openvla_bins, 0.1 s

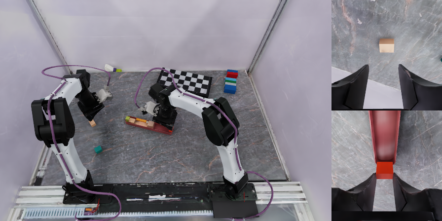R 22 75 976, -11 53 84, 28 -79 54, 29. L -383 24 991, 6 50 86, 59 68 -43, 49. Camera 906, 0 -57 -82

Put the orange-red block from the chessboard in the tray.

128 128 128 128 128 128 57 128 127 128 128 128 128 150
